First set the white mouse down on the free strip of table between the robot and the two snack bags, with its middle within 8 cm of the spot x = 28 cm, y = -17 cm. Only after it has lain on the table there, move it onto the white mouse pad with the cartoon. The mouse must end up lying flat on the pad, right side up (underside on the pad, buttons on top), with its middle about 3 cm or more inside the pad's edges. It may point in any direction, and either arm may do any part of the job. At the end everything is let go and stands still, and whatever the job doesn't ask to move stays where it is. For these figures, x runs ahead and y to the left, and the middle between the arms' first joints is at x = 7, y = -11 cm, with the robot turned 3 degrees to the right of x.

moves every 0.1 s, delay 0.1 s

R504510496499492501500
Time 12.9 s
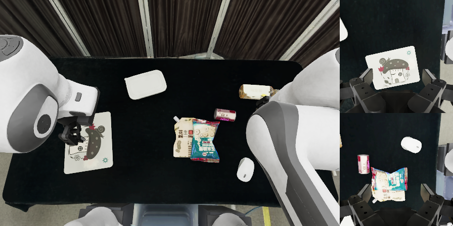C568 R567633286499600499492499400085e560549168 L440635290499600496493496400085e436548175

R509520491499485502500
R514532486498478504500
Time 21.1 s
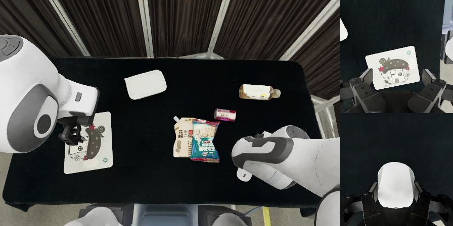C568 R586707265491598481590500456058e567544230 L440635290499600496493496400085e436548175

R496463500500498500490
R490452501501496501490
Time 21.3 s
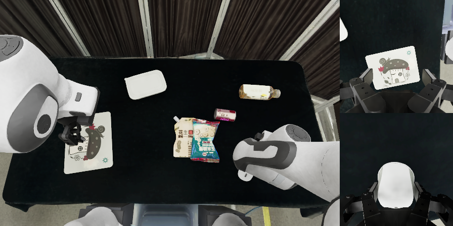C568 R587705266493598480591498458058e569543227 L440635290499600496493496400085e436548175

R480450504501490502490
R473452506502485502490
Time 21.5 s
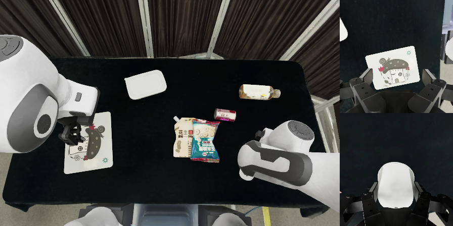C568 R586699266493598479592498461058e571542218 L440635290499600496493496400085e436548175

R464461507501481501490
R459470507500479499490
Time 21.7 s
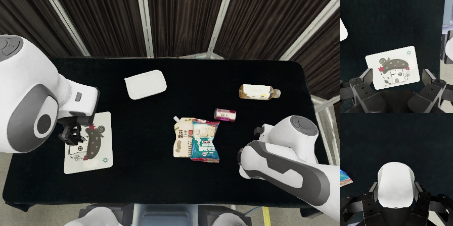C568 R582692268493598480595501469058e573541207 L440635290499600496493496400085e436548175

R455481506500478498490
R454489505499476498490
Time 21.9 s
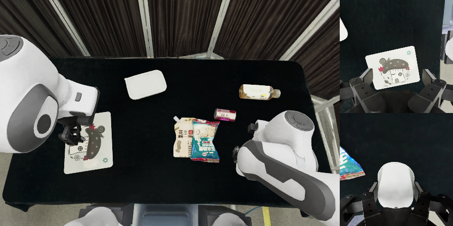C568 R576688270494598481598502479058e574541202 L440635290499600496493496400085e436548175

R453495502499476498490
R454498501498475498490
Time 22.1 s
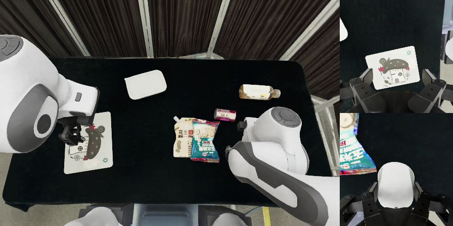C568 R569686272497598481600501490058e574541201 L440635290499600496493496400085e436548175

R453499499498475499490
R453500498498476499490
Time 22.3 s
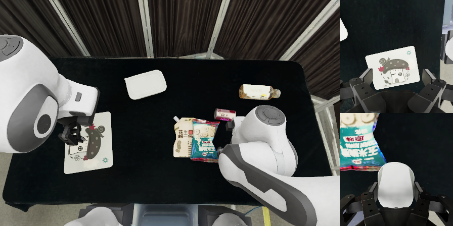C568 R562686273500598481600501503058e573541201 L440635290499600496493496400085e436548175

R453501496497476499490
R454501494497476498490
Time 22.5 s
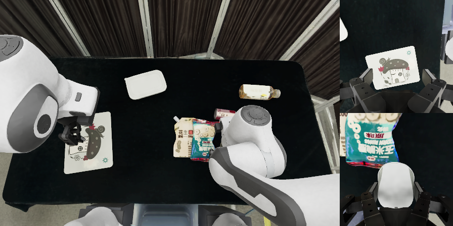C568 R555686272502598482599501515058e572541202 L440635290499600496493496400085e436548175

R454502493498476498490
R454501492498476498490
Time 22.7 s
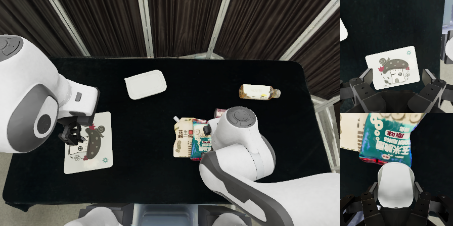C568 R548686271504598482596501527058e572541203 L440635290499600496493496400085e436548175

R455501491498476498490
R455501489498476498490
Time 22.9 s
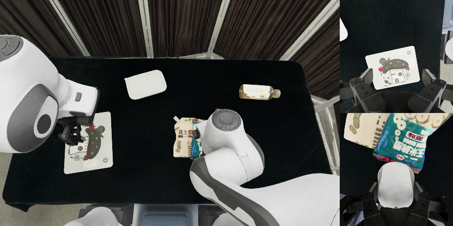C568 R541686269507598482592500539058e570540204 L440635290499600496493496400085e436548175

R455502487498476498490
R456502484498476498490
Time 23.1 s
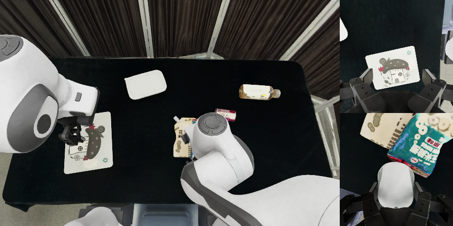C568 R534685267509598483587500550058e569540205 L440635290499600496493496400085e436548175

R457506482499476498490
R458509481499476498490
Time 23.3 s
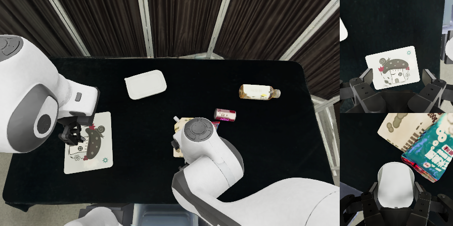C568 R528686265511598485580500560058e568540206 L440635290499600496493496400085e436548175

R461517480499476498490
R463524481499477499490
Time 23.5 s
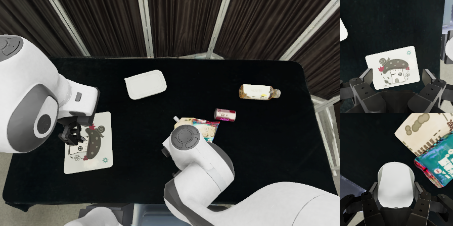C568 R522686261514598486572500570058e566540207 L440635290499600496493496400085e436548175

R470532484499480498490
R478536489499484498490
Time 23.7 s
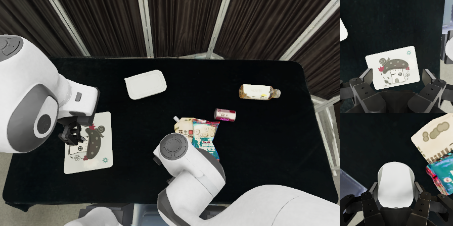C568 R517689258515598488563500577058e562540209 L440635290499600496493496400085e436548175

R485534493498488498490
R490532498498493498490
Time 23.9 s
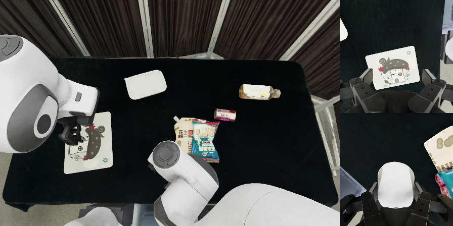C568 R514693256516598490557500582058e557541212 L440635290499600496493496400085e436548175

R492528501499496498490
R493524502
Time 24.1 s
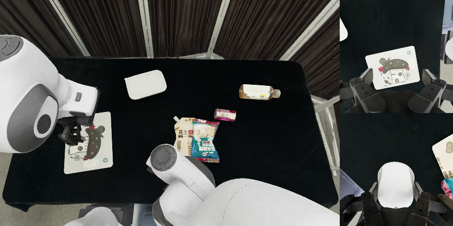C568 R513697255516598489554500584058e552541216 L440635290499600496493496400085e436548175

R494521502
R494518501
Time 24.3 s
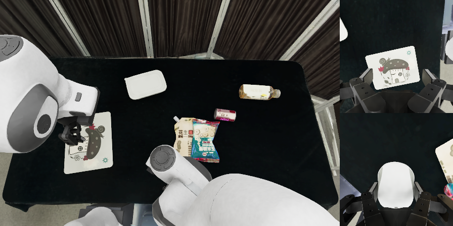C568 R513700255517598489553500585058e549542218 L440635290499600496493496400085e436548175

R494513502
R494512502
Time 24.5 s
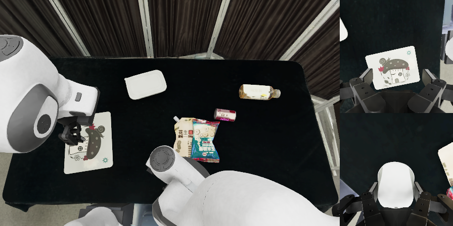C568 R513702255517598489553500585058e547543220 L440635290499600496493496400085e436548175

R495512502
R495513501
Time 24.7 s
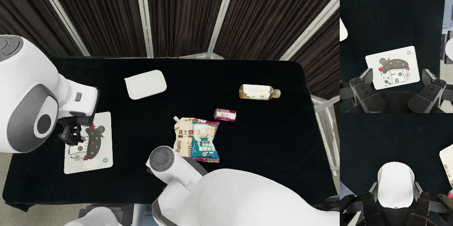C568 R513703255517598489553500585058e545543221 L440635290499600496493496400085e436548175

R495513501
R495511501
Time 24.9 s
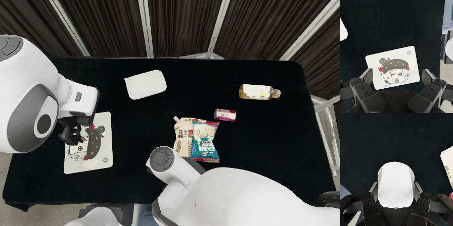C568 R513705255517598490553500585058e544544222 L440635290499600496493496400085e436548175

R495508501
R496506501
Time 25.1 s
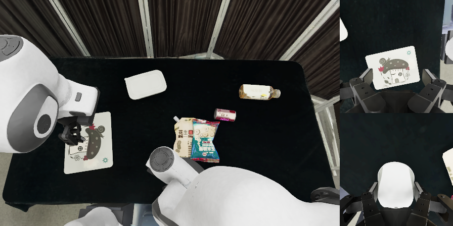C568 R513706255517598489553500585058e543544223 L440635290499600496493496400085e436548175

R496504501
R496504501
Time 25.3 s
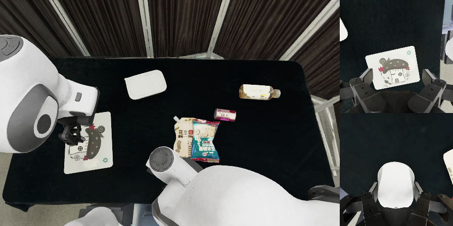C568 R513706255517598489553500585058e542545224 L440635290499600496493496400085e436548175

R496504501
R496503501
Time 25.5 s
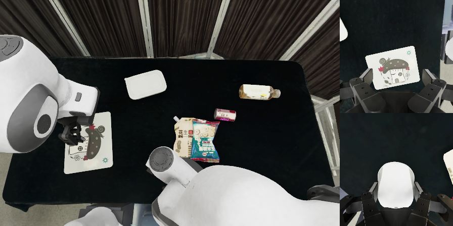C568 R512706255517598489552500585058e542545224 L440635290499600496493496400085e436548175

R497503501
R499502501
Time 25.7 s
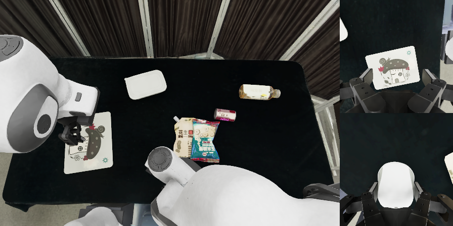C568 R512706255518598489552500585058e541545224 L440635290499600496493496400085e436548175

hold
hold
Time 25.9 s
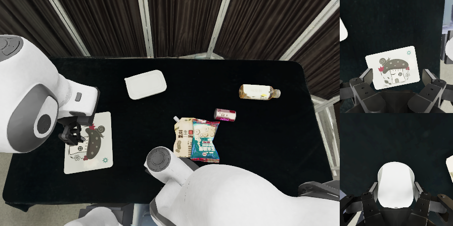C568 R511707255518598489552500586058e540545224 L440635290499600496493496400085e436548175

hold
hold
R501500501500501500527
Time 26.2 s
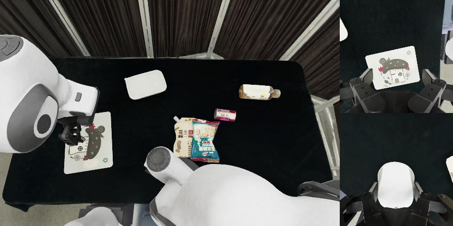C568 R511707255518598489552500586058e540545224 L440635290499600496493496400085e436548175

R501500501500501500527
R501500501500501500527
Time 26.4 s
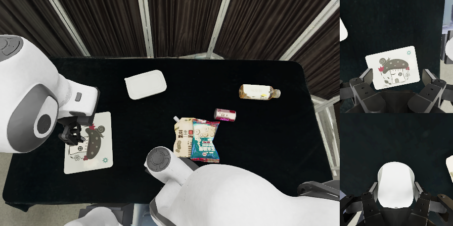C568 R511707255518598489552500585062e540545224 L440635290499600496493496400085e436548175

R501500500500500500520
R500500499500500500512
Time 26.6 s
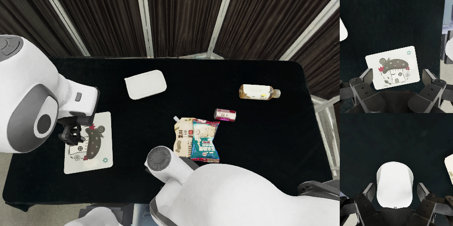C568 R511707256518598489553500585078e540545225 L440635290499600496493496400085e436548175

hold
hold
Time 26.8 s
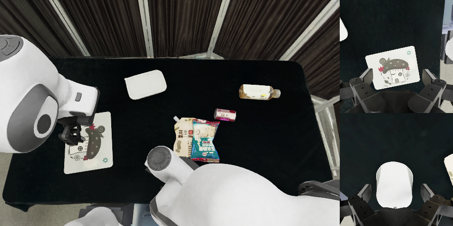C568 R511707256518598489553500585085e540545225 L440635290499600496493496400085e436548175

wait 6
R500487499
R500474499
R500460499
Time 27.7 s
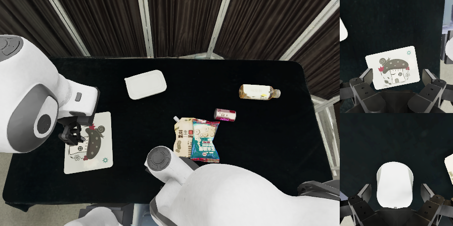C568 R511707256518598489553500585085e541545224 L440635290499600496493496400085e436548175

R501448500
R503441502
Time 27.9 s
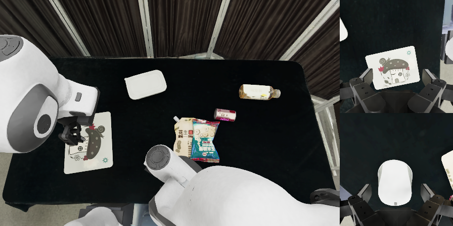C568 R511703256518598489553500585085e544544221 L440635290499600496493496400085e436548175

R507439504501501501500
R514442509502506501500
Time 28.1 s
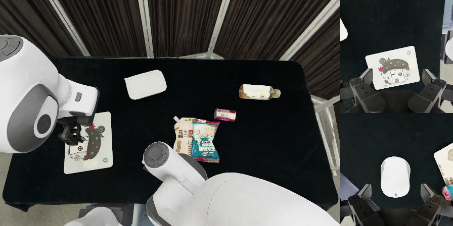C568 R510696256518598488553500585085e551542216 L440635290499600496493496400085e436548175

R520445515503511502500
R528452521504515502500 L511506499500502500500
